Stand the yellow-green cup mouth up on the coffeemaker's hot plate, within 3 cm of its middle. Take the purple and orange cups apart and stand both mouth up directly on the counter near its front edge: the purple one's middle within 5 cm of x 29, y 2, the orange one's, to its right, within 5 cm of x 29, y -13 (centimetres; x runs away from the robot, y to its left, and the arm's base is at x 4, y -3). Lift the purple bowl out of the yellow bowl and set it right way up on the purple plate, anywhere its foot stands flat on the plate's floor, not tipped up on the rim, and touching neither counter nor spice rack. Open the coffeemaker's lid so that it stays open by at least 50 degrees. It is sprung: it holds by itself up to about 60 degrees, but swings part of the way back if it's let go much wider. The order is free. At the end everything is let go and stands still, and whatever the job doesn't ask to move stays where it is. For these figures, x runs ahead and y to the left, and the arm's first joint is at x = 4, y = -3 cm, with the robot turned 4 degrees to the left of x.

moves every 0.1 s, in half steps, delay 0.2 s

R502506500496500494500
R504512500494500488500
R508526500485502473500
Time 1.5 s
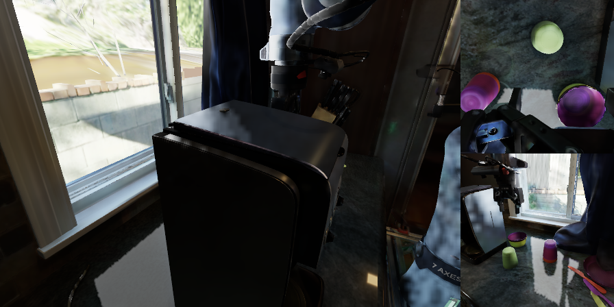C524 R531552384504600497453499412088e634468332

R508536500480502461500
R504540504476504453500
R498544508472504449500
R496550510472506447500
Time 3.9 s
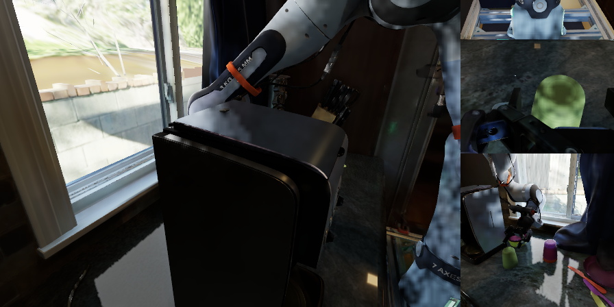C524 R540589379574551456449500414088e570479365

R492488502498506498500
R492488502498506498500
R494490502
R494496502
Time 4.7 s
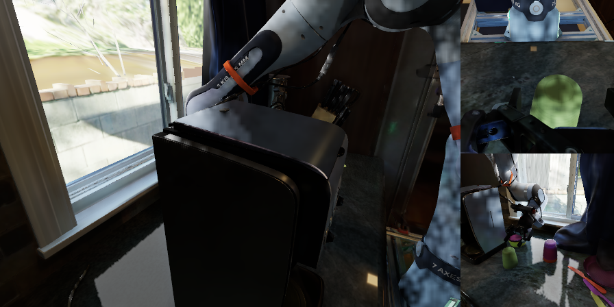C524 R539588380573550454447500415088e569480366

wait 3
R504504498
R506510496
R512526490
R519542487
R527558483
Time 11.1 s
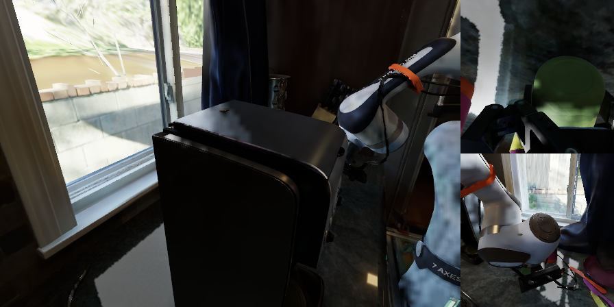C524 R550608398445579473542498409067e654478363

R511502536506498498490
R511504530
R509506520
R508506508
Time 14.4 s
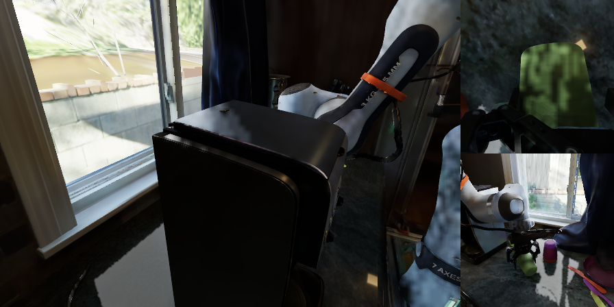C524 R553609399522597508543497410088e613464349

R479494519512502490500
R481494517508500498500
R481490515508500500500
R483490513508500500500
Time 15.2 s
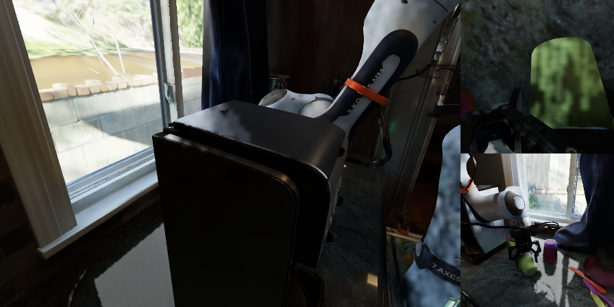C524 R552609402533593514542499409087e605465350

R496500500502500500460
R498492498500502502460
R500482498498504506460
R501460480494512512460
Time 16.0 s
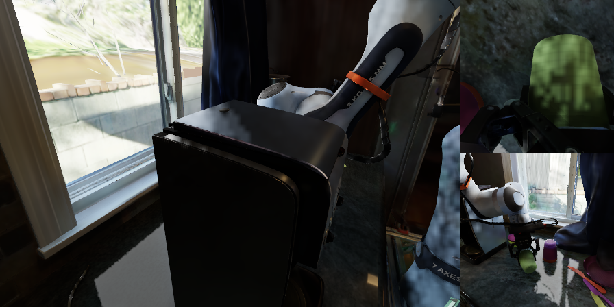C524 R550603400531595511534500406072e612464347

R523430377493534526490
R525442385495532524490
R524460409495524520490
R520462413495524518490
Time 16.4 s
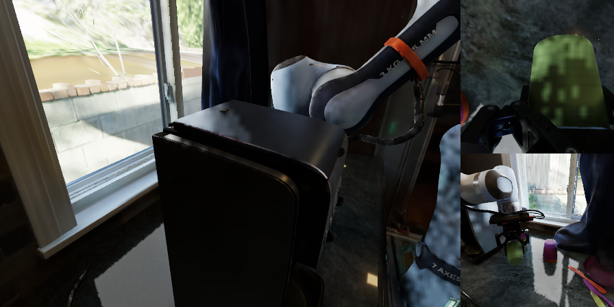C524 R550592387524597505518501402072e627466340

R520462411495524518490
R516458403497528520490
R515466419497522518490
R515466417499522520490
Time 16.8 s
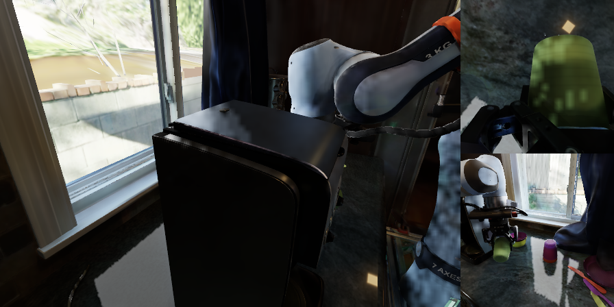C524 R552585374517598501503501400072e644471334

R517464415497524520490
R516462407497528520490
R515468423499522518490
R515468421499522520490
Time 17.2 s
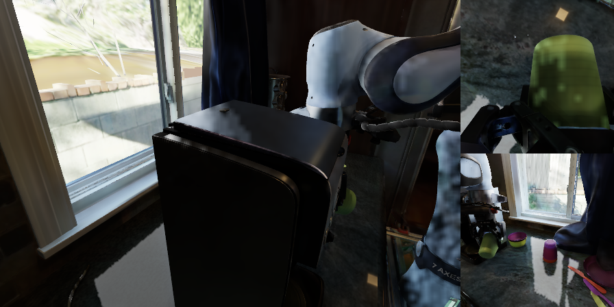C524 R554580364512599501492501400072e655478331

R515468419499524520490
R514464410499526520490
R511472426499522518490
R511470424501522518490
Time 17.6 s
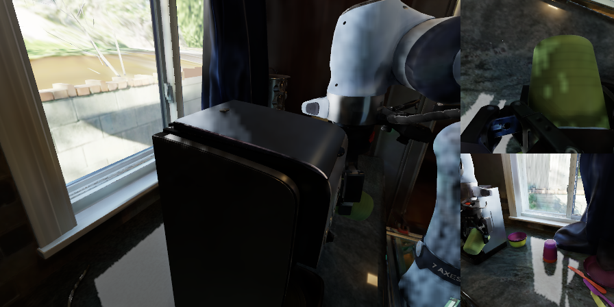C524 R555573351505600501478502402072e668489328

R513470422501524518490
R513466414501526518490
R511472428499520516490
R509466428499522516490
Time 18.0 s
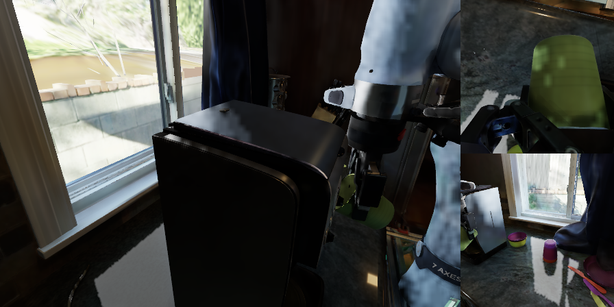C524 R556567340499600503466503406072e677498328

R507462424499524516490
R508456414501526516490
R507462428501520514490
R501468428505522518490
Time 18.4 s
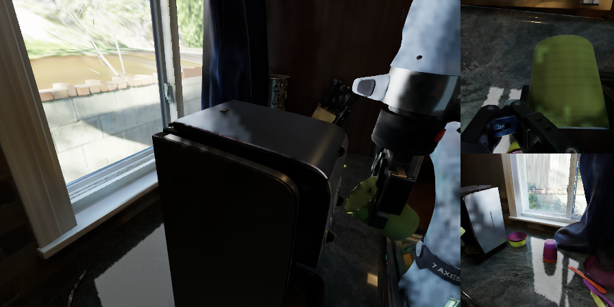C524 R558562330493600506454502411072e682506329

R493474424509526524490
R479498435515526533490
R466518453520522539490
R451540476526518545490
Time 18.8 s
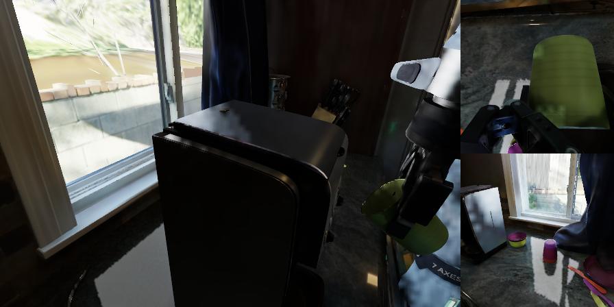C524 R558559319485598514443503418072e685512328

R440554494528516547490
R436562503530514547490
R434564509530512547490e512550488
R433562511530512547490e507538478
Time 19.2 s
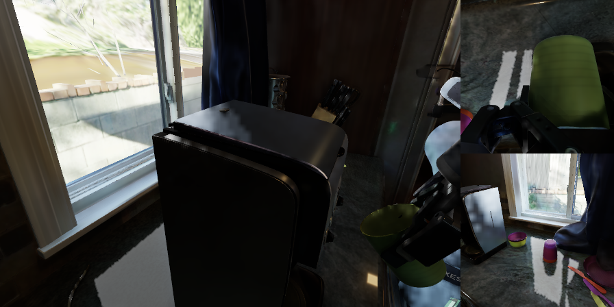C524 R551565314468589532435504424072e687520325

R434560509530512545490
R438558505530510541490
R442554504527510535490
R446544506521508529490
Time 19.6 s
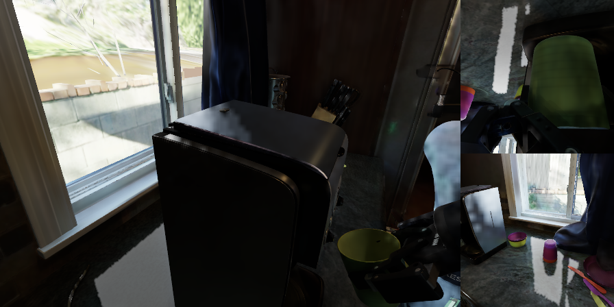C524 R544573315453574548430502429072e688526322

R450536502517508523490
R456528498513506517490
R462524496510506512490
R466520497506504510490
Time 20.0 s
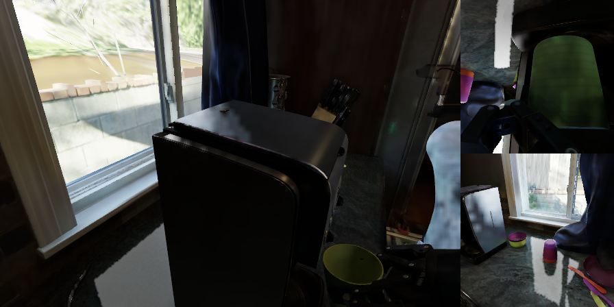C524 R539580316446558560426501432072e687530316

R468516497506504510490
R472512499504502508490e483502463
R472510501504502508490e483504465
R472508503504502510490
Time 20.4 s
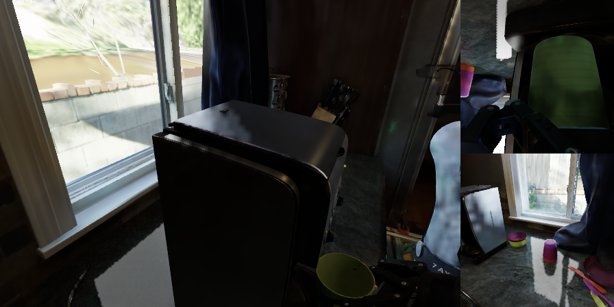C524 R536583315445552565424502435072e685533309

R472506503506502508490
R476502503504500506490
R478498503
R478494505
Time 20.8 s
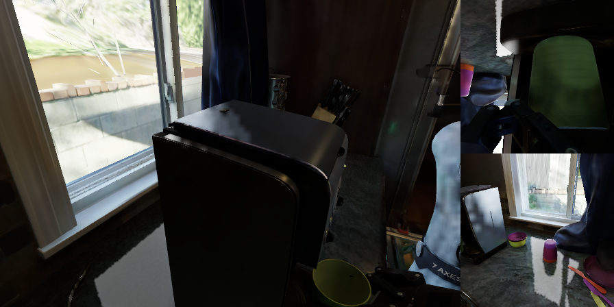C524 R535586315444548568423501436072e684534307

R480492505
R480492505
R480492505
R484492507
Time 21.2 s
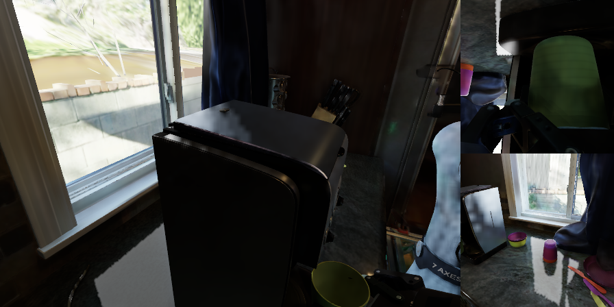C524 R534586315444548567423501436072e684534306

R488494508
R494496504
hold
hold
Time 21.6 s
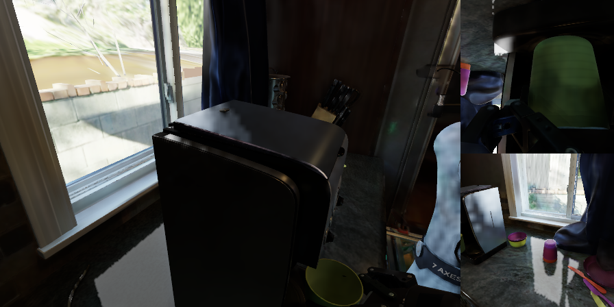C524 R532585315443547567423500436072e683534304

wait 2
R498500504
R492500510
R479504521500494500490
R467506535500492500490
R456512546500490498490
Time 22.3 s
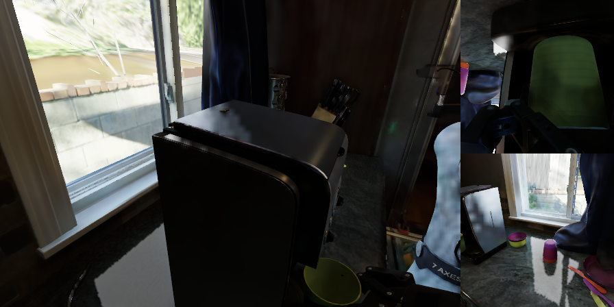C524 R531585316442547567424500435072e682534303

R450520552498490496490
R452524552496490496490
R458524546494490496490
R470524537494492494490
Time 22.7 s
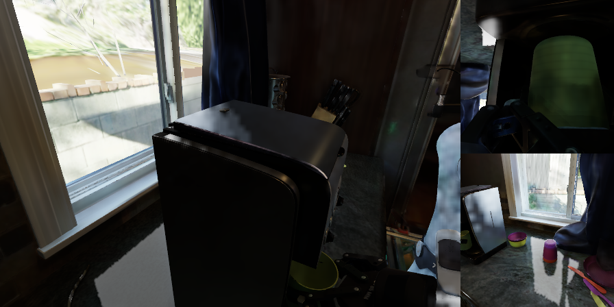C524 R524584321438544564428500430072e680534299

R479524529494494494490
R483524521494494496490
R487524517494496496490
R489522516494496496490
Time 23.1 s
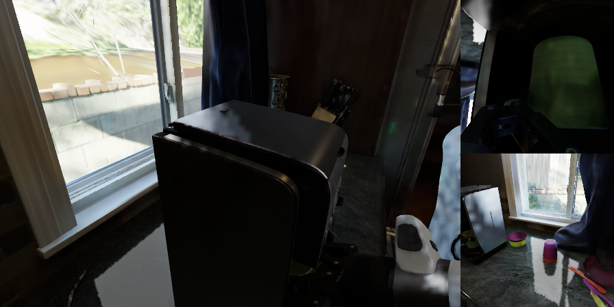C524 R518586327435544561432501427072e674531292

R491522514494498496490e477492477
R493524514494498496490e479496477
R494524512
R496520508
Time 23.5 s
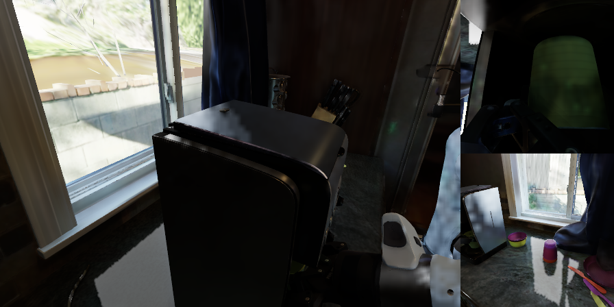C524 R516588329434545560433501426072e671529289

R498518504
R500516502
R500514498
R500512498494500498490
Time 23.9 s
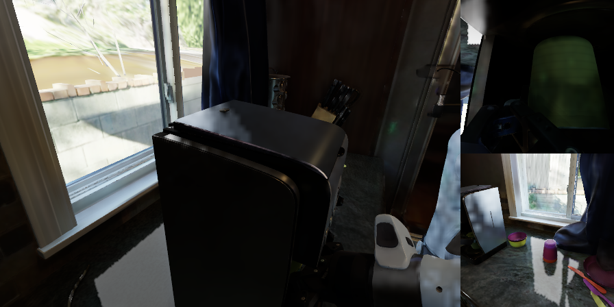C524 R516589330434545560434502425072e670530287

R500512498494500498490
R500512500494502498490
R500512500494502498490
R500510500
R500508498
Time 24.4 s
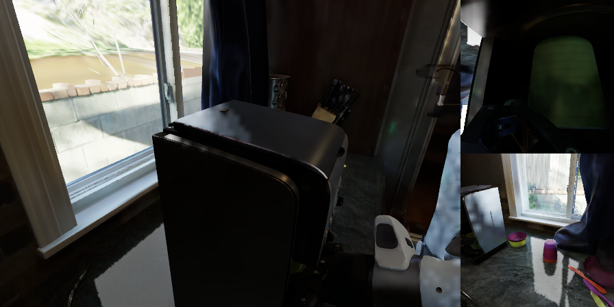C524 R516590330434545559434501425072e669530287

R500504498
hold
hold
hold
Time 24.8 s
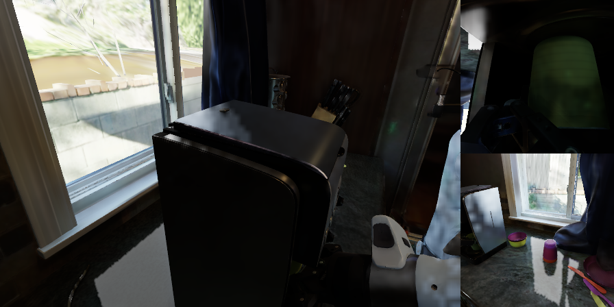C524 R516591330435547559433500426072e668529287

hold
R500498500500500502517
R500498498500500502517
R500498498500500502517
R500498498500500502511
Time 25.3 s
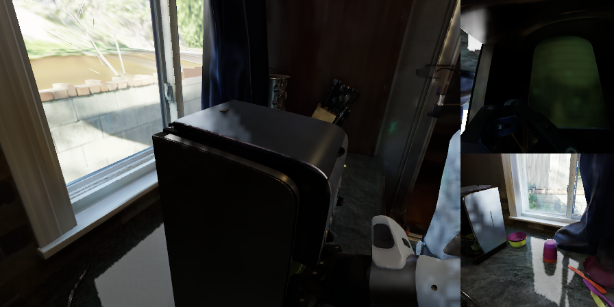C524 R516591330435547559433500426077e668528287

R506496496
R512496492
R529492485500504500500e550540544
R545488478500508500500e567550565
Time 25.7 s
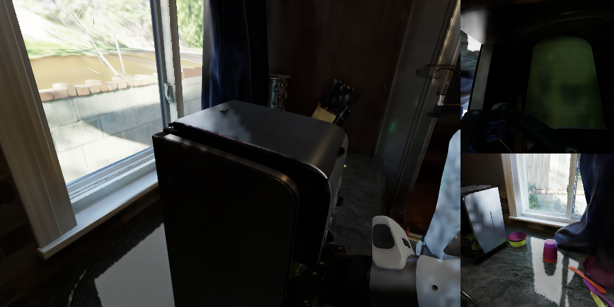C524 R516591330434547559433500425089e669529287

R558472464502512502500
R562452452502516504500
R560420444500514504460
R558396440498510502460
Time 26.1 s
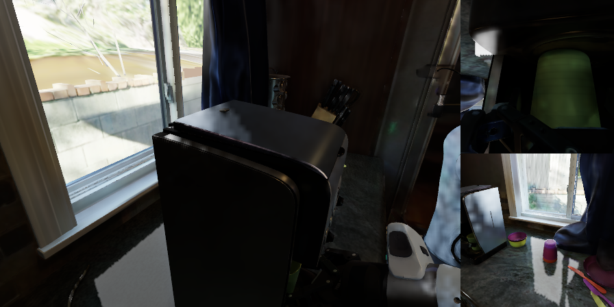C524 R523592325438550561431502428089e677533295

R558372442494500500460e554502602
R560358444490492496460e549486612
R564354449488484490460
R568354453489478486460
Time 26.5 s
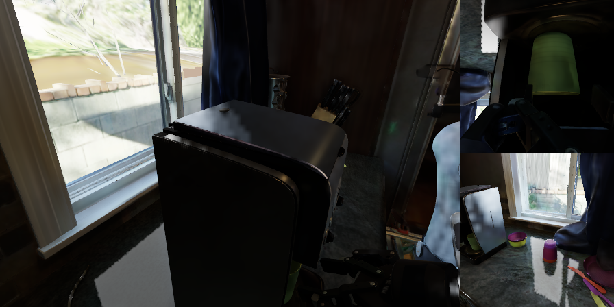C524 R530576315438552559431500428055e685535309

R557354472489476484460e526470603
R544352490491476484465e516464587
R525362517493478482475
R511376534493480480485
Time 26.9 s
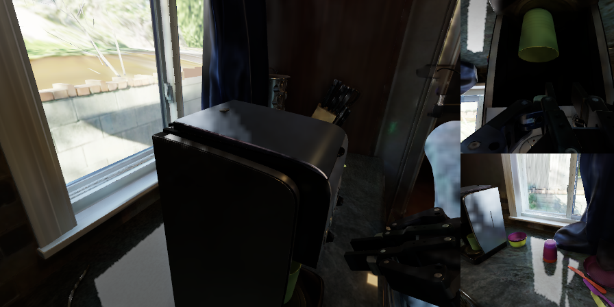C524 R538554307434560546442498419015e690531323

R502406540495486484495e493448530
R500432538499490486500e491450524
R503464528500496488500
R505486518502500490500
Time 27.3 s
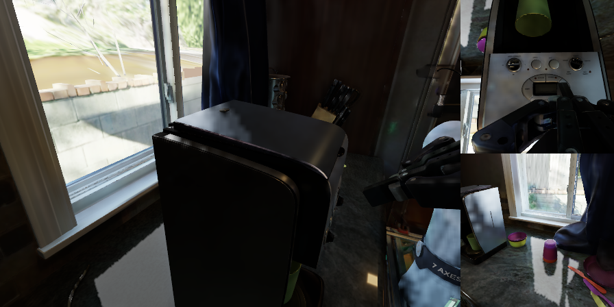C524 R538538310433565536450497413000e690526329

R508498512502502492500
R510500510504502492500
R510500510504504492500
R510500510504504492500
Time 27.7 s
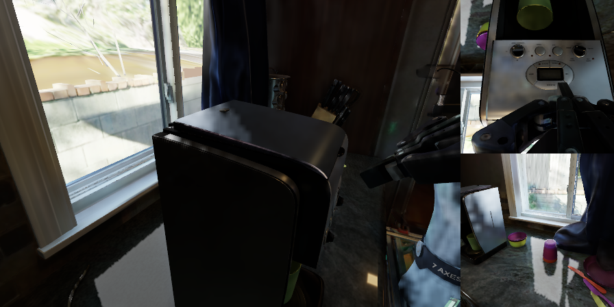C524 R537535311433567534452497412000e689523330

R508500506502502494500
R504500504
hold
hold
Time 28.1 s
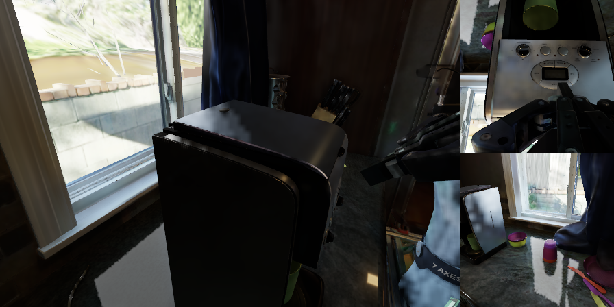C524 R538535313436567536451500413000e689522330

R502502498
hold
hold
hold
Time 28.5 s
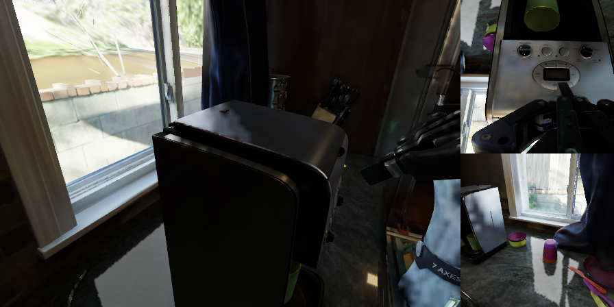C524 R538535313436568536451501413000e689521330

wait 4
R496500506
R492500508
R481498515
R471498521498504502500
R465496523e485464483
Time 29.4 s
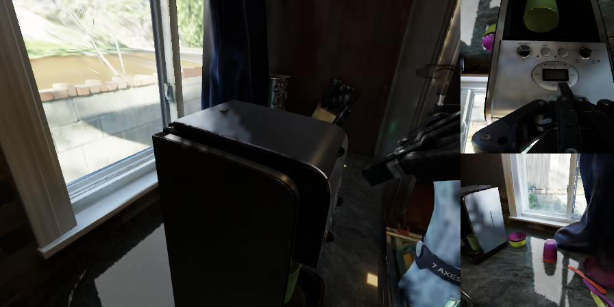C524 R538535312436568536452501412000e689521331

R461494522e483460483
R463494517
R468494511
R474492507
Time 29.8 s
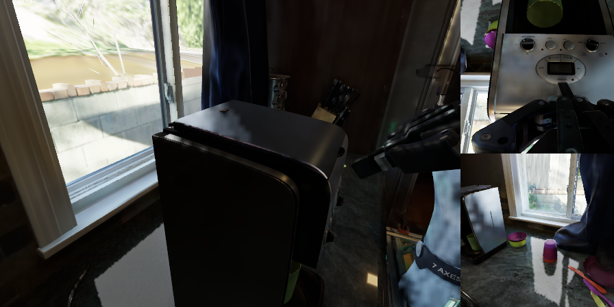C524 R535534316437568537450501413000e688518330

R476486505
R478482503
R480480503
R480482503
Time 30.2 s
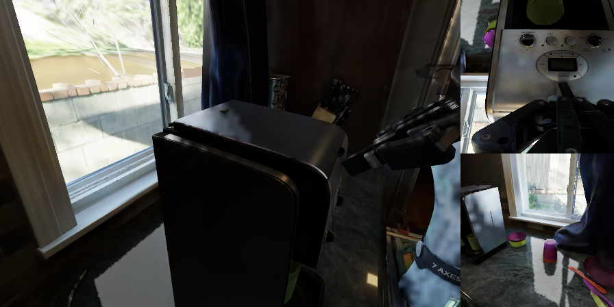C524 R534534316437569536450500413000e687516329

R482484501
R482486501
R482488501
R484490501
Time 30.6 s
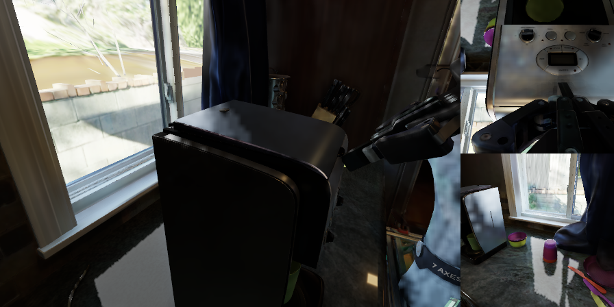C524 R533533317437568536450500414000e686515329

R484492501
R484490501
R484488501
R486486503
R486486505
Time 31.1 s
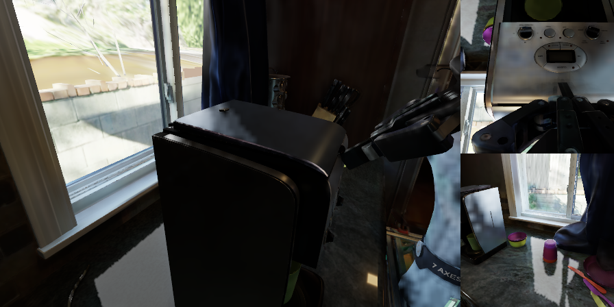C524 R533531316436568536450499414000e686514328

R488484508
R490484508
R494480506
R496474502
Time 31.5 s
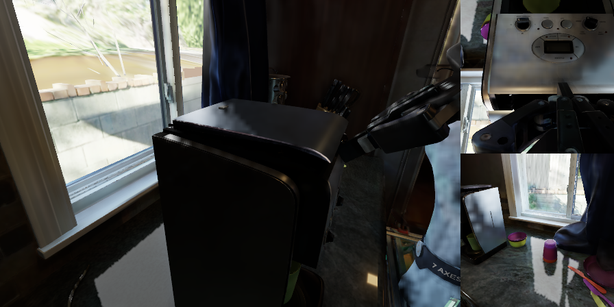C524 R531529317436568536450499414000e685513326

R500468500
R502464498
R504462498
R506460500
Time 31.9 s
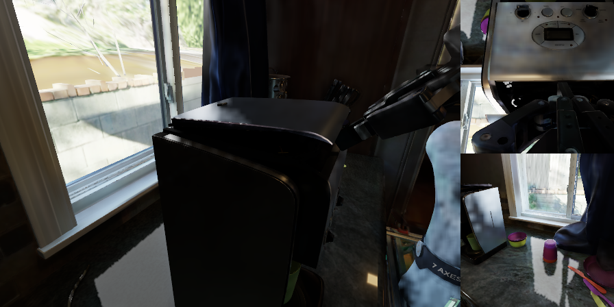C524 R530525317435567536450498413000e684512325

R506454500
R504448502
R498440504
R494432508
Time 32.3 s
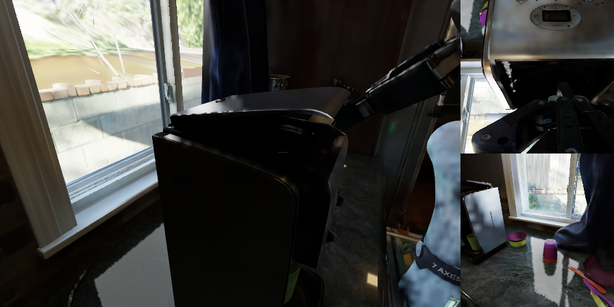C524 R529518318435567536450498413000e683510324

R488426510502500494500
R481422513502500494500
R473422515502500494500
R469422517500500494500
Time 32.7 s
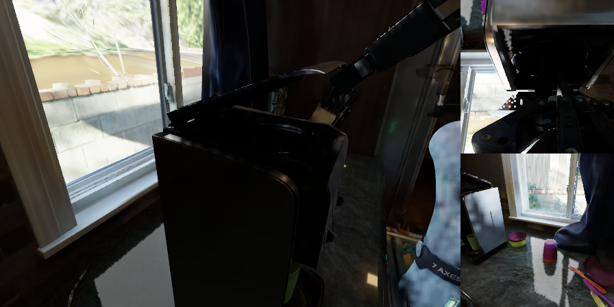C524 R527507320434566536450498413000e679505321

R463426519500500494500
R459428518500500492500
R457432520502498492500
R453436520502498494500
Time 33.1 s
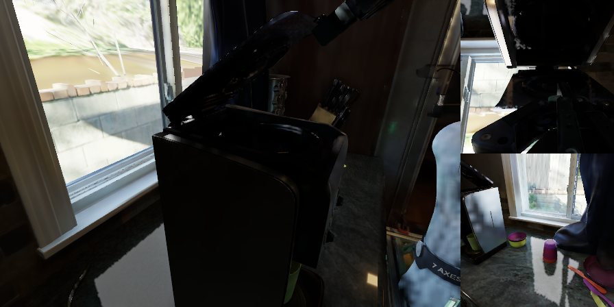C524 R520496324435567536450498414000e673498318

R463450515502498494500
R472462507
R486476497
R498486492
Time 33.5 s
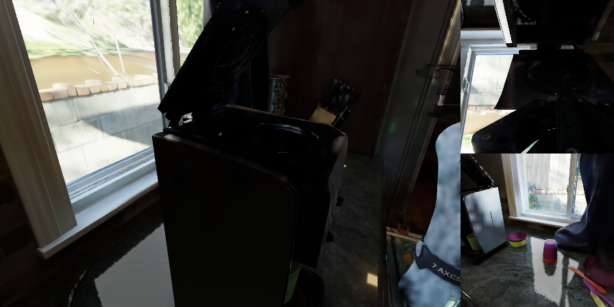C524 R514489328436567536450498414000e667491317

R505492486
R511494486
R511494484
R511494484
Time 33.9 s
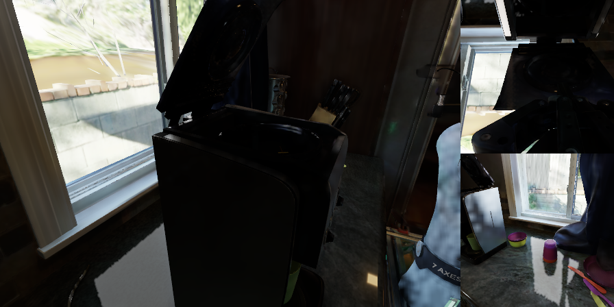C524 R512487329436568536449499414000e664488317

R511496486
R511500486
R508504488
R506506492
